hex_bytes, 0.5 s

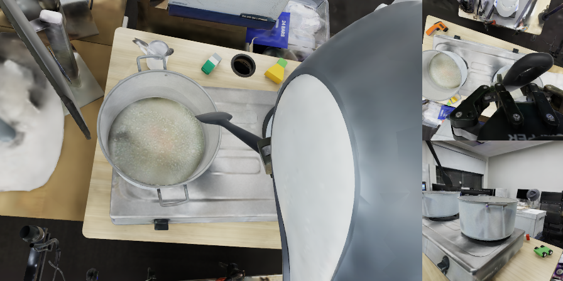R 191 374 75, 4 99 -14, -97 0 -25, 33. Camera 983, 23 94 26, 97 -23 0

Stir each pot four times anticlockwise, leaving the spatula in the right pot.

93C4D48287B47F59AEFFD
